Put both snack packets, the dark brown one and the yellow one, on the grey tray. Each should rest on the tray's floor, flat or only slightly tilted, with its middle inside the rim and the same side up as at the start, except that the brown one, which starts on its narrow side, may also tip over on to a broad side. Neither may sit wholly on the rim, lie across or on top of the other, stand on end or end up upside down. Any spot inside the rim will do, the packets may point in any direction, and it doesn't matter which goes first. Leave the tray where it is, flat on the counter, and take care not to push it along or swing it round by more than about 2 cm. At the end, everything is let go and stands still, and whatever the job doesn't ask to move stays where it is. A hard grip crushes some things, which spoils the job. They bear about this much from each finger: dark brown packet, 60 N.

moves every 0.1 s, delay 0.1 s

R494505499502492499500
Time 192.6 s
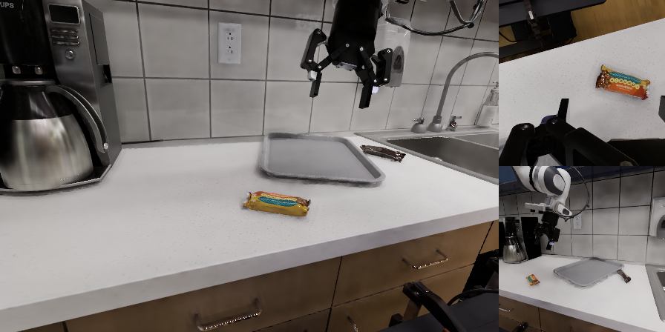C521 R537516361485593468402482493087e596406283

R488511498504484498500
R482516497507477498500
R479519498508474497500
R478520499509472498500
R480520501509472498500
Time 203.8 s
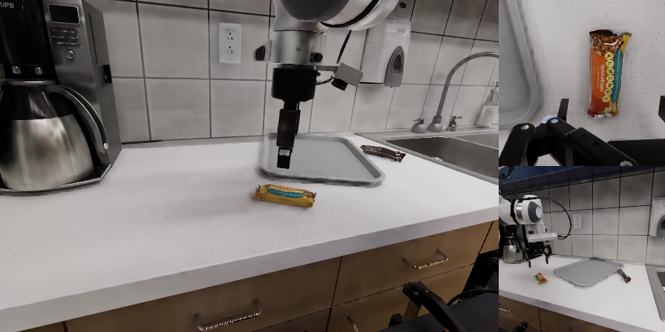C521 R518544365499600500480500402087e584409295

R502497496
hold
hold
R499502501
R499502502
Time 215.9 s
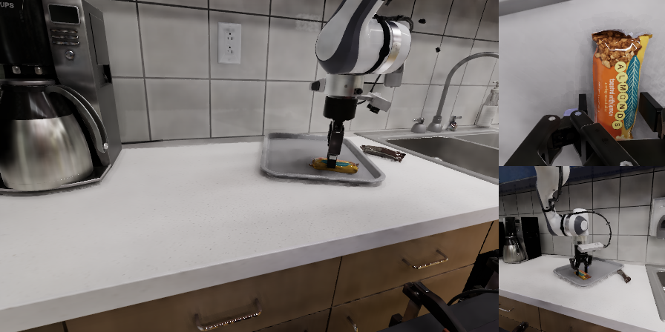C521 R555559410500600500474500403058e586420322

R507463503501503500529
R513456508501505500519
R523462514501511500510
R531470519500516500500
R537482523500519500500
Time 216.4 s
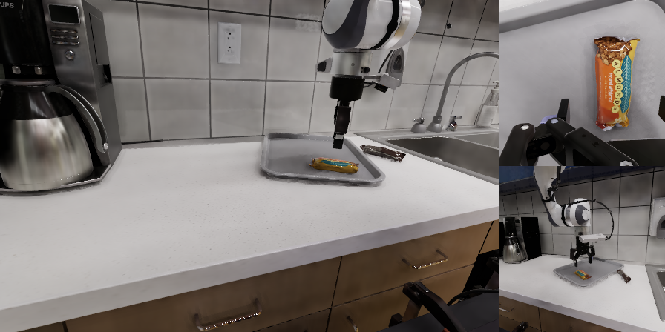C521 R560546413500600500468500405087e588417317

R539492526500520500500
R538499528500521500500
R538503529500521500500
R537506531500521500500
R537508532499521500500
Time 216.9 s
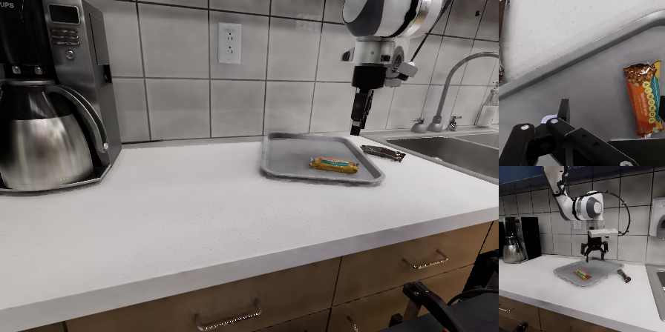C521 R575541420500600501447501415087e592417318

R537509533499521500500
R537509534499521500500
R537509535500521500500
R537509535500521500500
R526509527500515499500
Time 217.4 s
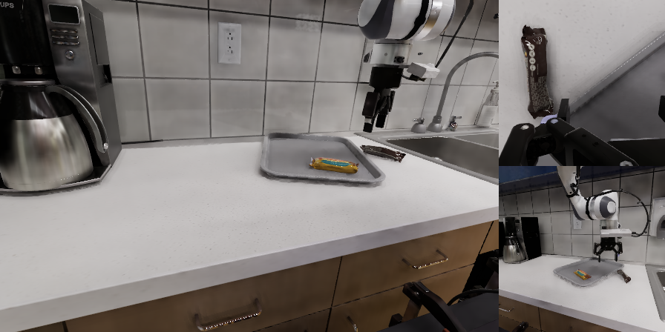C521 R590542429499600501428500431087e594419323

R524509525499514499500
R521509523499513499500
R521508523500513499500
R518508521500511499500
R516508519500510499500
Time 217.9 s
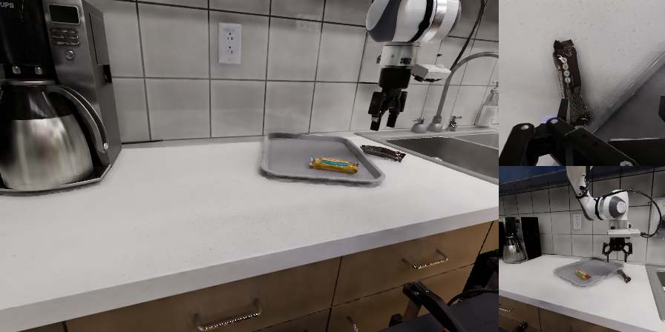C521 R598542435499600501419500441087e595422327

R514508517499509500500
R512508515499508500500
R512508515500507499500
R512508514500507499500
R511508514500507499500
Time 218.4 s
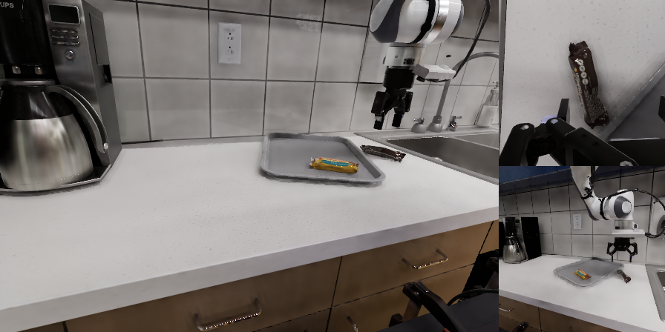C521 R602542438499600501415500447087e596424329

R511508513500507499500
R509508512500505499500
R507508510499504499500
R504508509499503499500
R503508508499503499500
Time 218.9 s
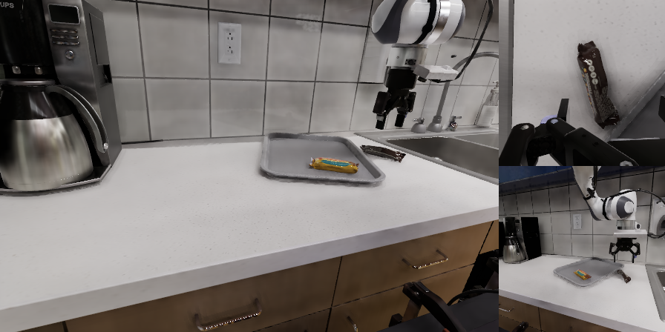C521 R604542439499600501414500450087e597425331

R503507508500503499500
R503507508500503499500
R503507507
R502505505
R500503503
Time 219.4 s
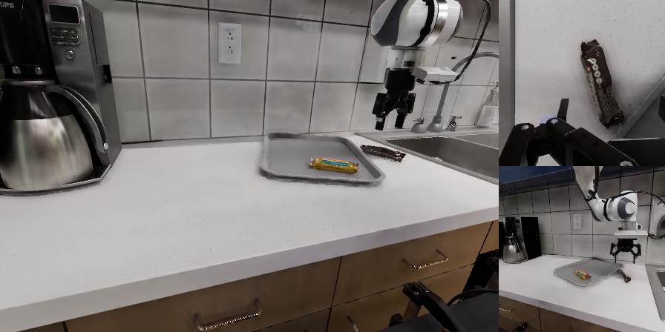C521 R605544441500600500412500452087e596426332

hold
R499499500
R499498499
R499498499
R500499498
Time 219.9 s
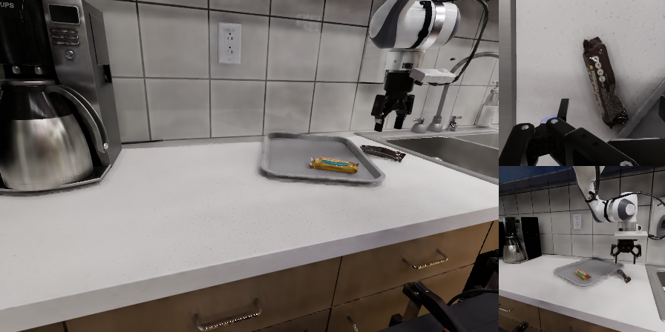C521 R605544442500600500412500452087e596427333

R500499498
R500499498
R500499498
R500499498
R500499498
R500499498
R500499498
R500499498
R500499498
R500499498
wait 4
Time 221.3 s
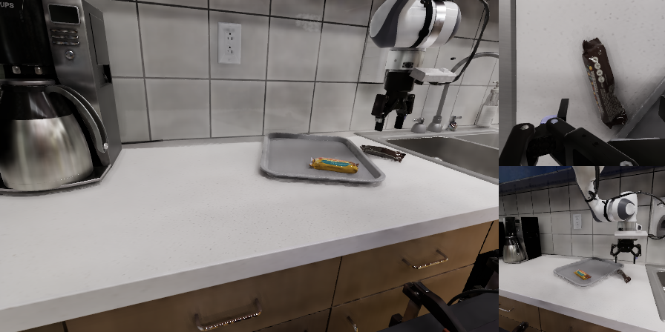C521 R605544441500600500412500452087e596427333

hold
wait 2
R500506503500492500493
R500512504500485500493
R500518506500478501488
R500523508500475501494
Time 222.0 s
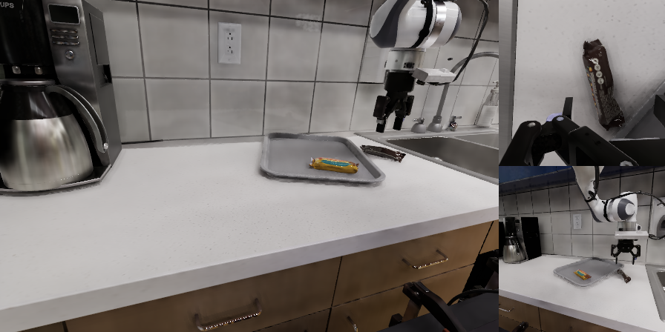C521 R604545440500600500417500444078e596427333

R501529510500481501489
R502531511501487500494
R503529512501492500494
R502525512501494500500
R502518512501496500500
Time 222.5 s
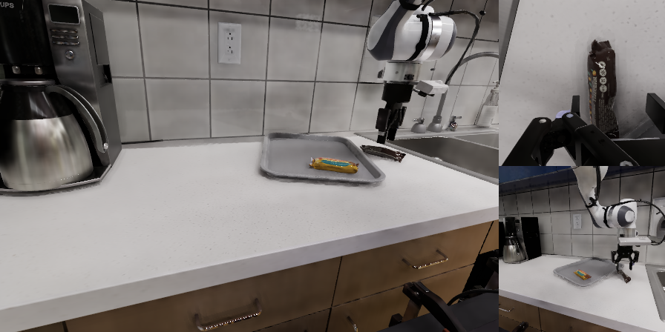C521 R604553440500600499427499432067e597430336

R502514512501497500493
R502513512501498501493
R502514512501498501495
R501515512
R501515513
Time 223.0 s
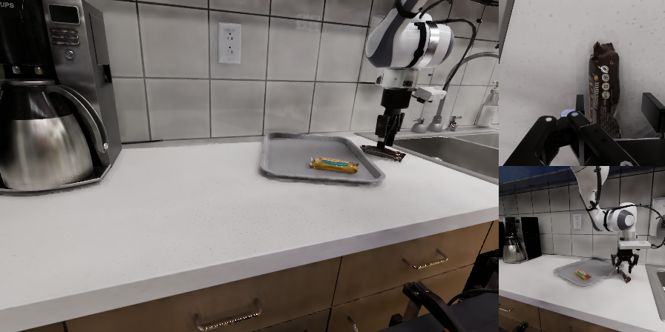C521 R604556440500600499427499432060e597431337

R501514513
R501512513
R501510512502498501489
R501508512502498501489
R500507512501498501460
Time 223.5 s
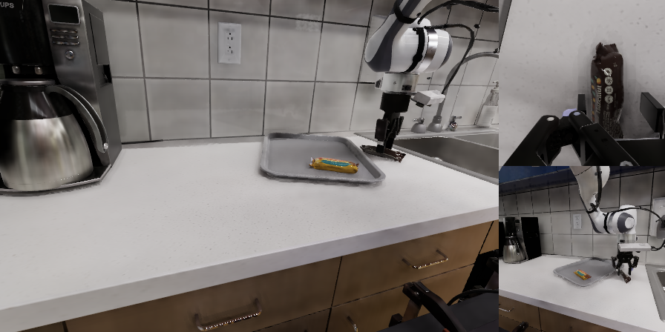C521 R605558441500600499427499431049e597433338

R500507511501498501460
R500506511501498501460
R501506510501498501463
R501505507501498500473
R501504504500499500483
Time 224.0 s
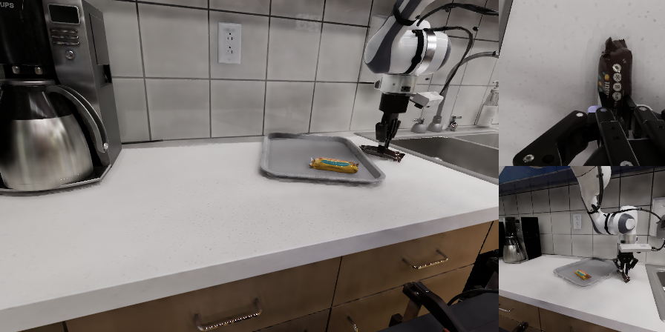C521 R605559443499600500428499430015e597434339

R500504501500499500485
R500504500500500500485
R500504499499500499485
R500504498
R500504498
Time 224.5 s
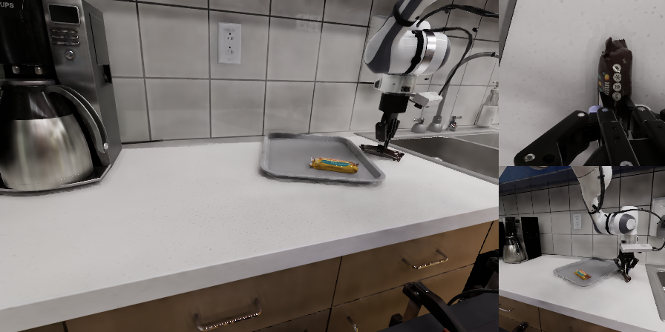C521 R605559444499600501429500430015e598434340

R500504497
R500504497
R500503497
R500503497
R500504497
R500504496
R500503496
R500503496
R500503496
R500503496
R498490496
R497476497
R487465497
R478456496
R466457494
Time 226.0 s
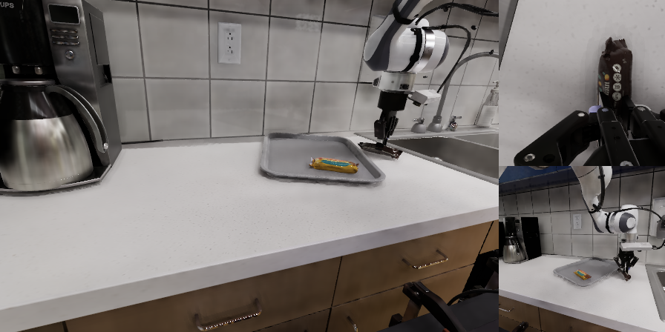C521 R602555446498600501429499429015e597434340

R458462491
R453472490
R452480490498502498490
R454485490498502498490
R455487491499502497490
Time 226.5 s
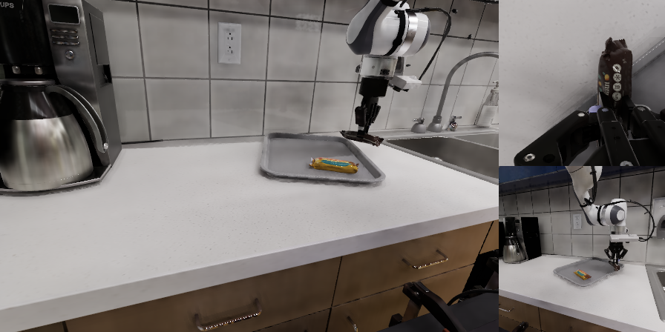C521 R584549446497600501430498429015e592432337

R457489493499502497490
R456490494499502497490
R457495495498502497490
R460500496498502497490
R472501497498503497490
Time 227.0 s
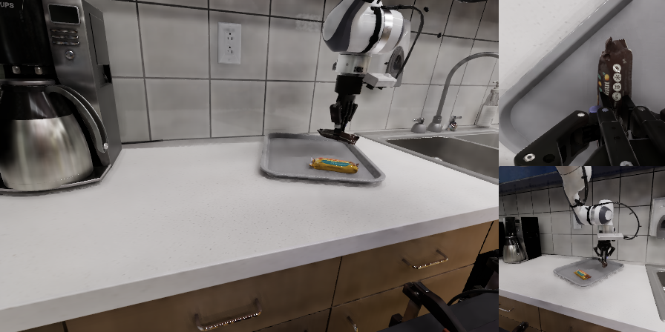C521 R566548445496600501430498428015e587433337

R481506498499503496490
R488508499499502496490
R491509499499502497490
R492508500500502497490
R494504500500502497490
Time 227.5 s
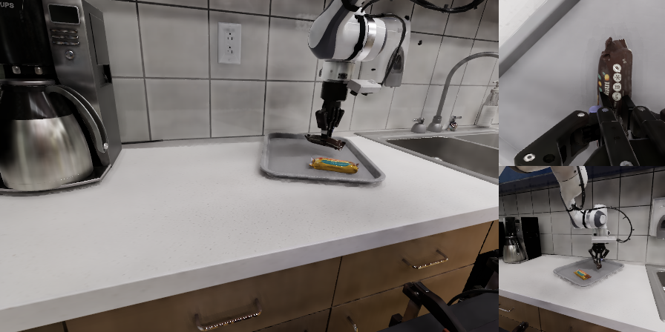C521 R559554445497600499430497429015e584436339

R497502501501502497490
R498501501501502497490
R500501501501502497490
R500502500501502497490
R500502500502502497490
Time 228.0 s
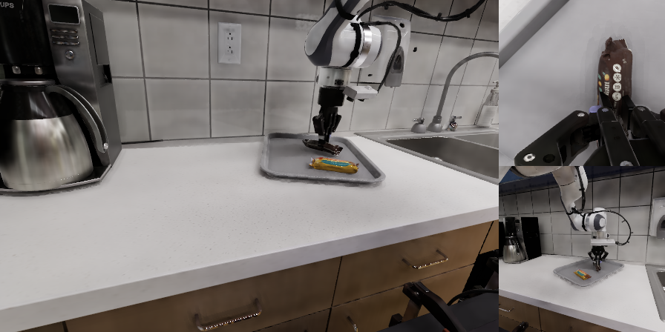C521 R559558445497600498430497429015e583438341

R500500500502502497490
R500498500501502497490
R500498499501502497490
R500498499501502497490
R500498499501502497522
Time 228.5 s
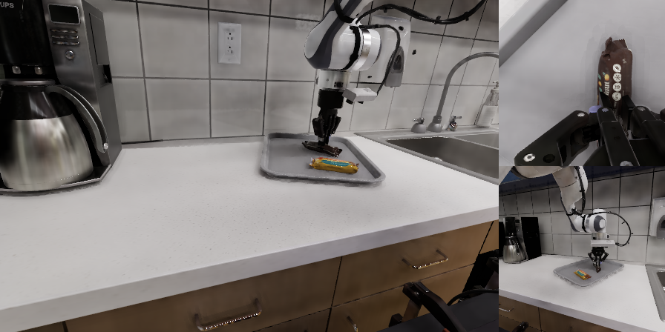C521 R558558445497600499430497429015e583439341

R500498499501502497522
R500498499501502497522
R500497499501501498513
R501496499
R502496499
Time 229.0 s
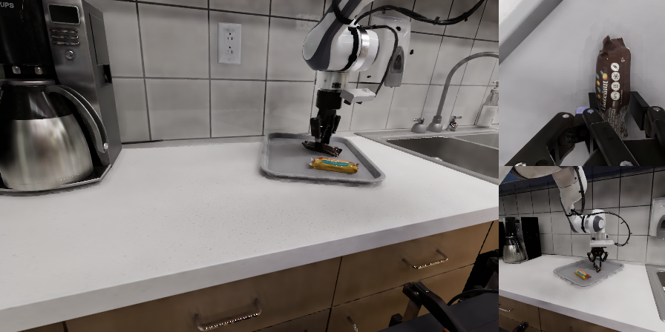C521 R557559445499600500429499430037e582439341

R504496499
R503496499
R502496498
R501496498
R500497497
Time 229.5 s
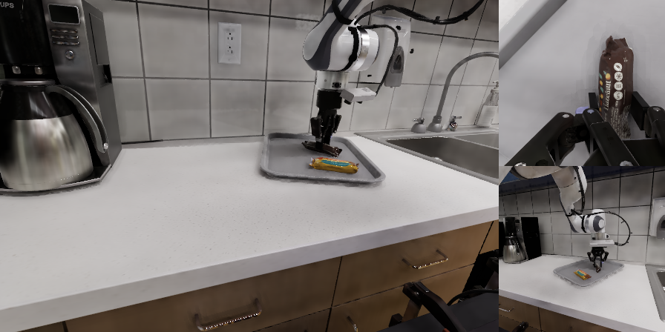C521 R558558446499600500429500430037e582439341

R500498497
R500499496
R500500496
R501501496
R501501498
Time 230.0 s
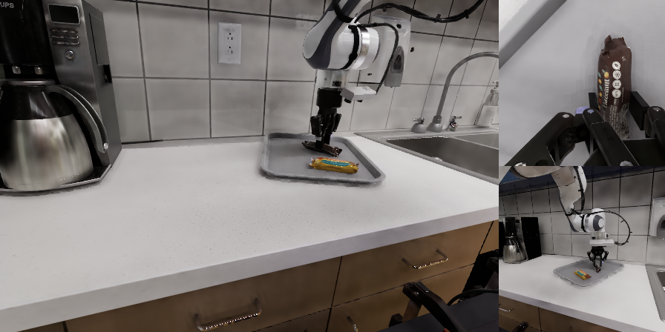C521 R558558445499600500429500430037e582438341

R500500499
hold
hold
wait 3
R500487500500500500540
R500474500500500500540
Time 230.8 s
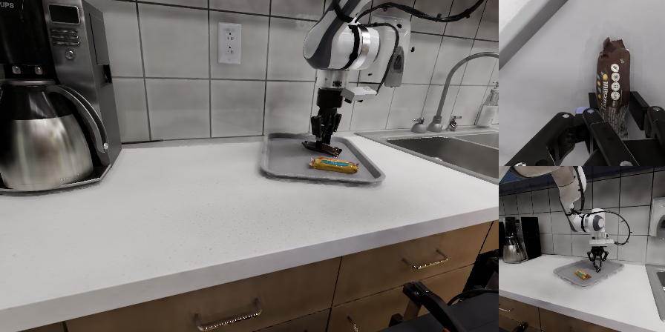C521 R558557445499600500429500430040e582437340

R500458499500500500540
R501447498499500500538
R501446498499500500528
R501449499499500499519
R501467500499500499510
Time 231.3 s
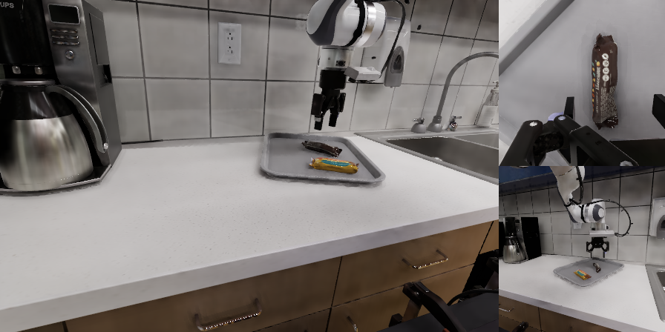C521 R558541445499600501429499430087e584432336

R501484501
R501497502
R501504503
R500504504
R500504504
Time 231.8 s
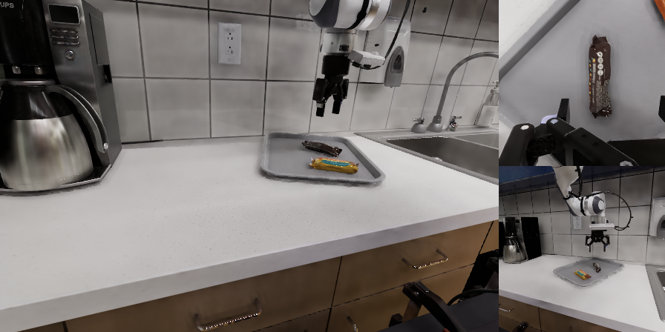C521 R559536444499600500429499430087e584429333

R499503505
R499502505
R499500504
R499500503
hold
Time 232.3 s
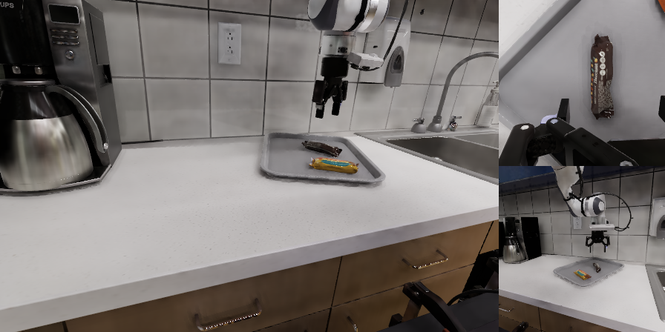C521 R559537445500600500429499430087e584430334

hold
hold
hold
hold
hold
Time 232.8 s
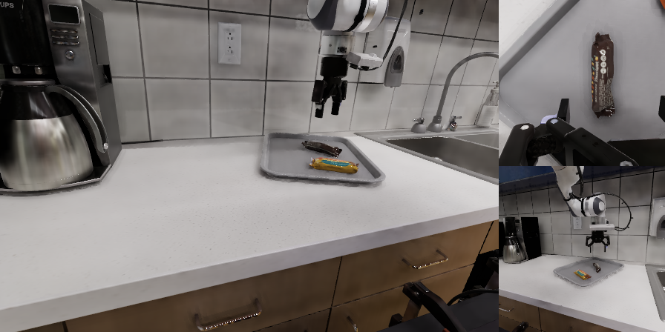C521 R558537445500600500429499430087e584431335

hold
hold
hold
hold
hold
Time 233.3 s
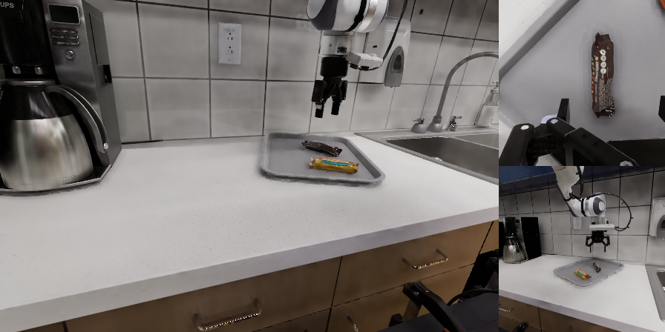C521 R558537445500600500429499430087e584431335

hold
hold
hold
hold
hold
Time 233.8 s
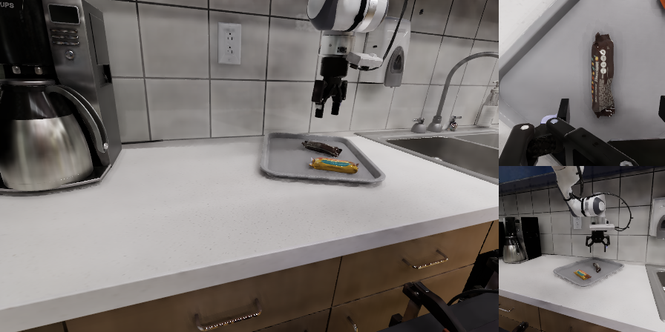C521 R558537445500600500429499430087e584431335

done
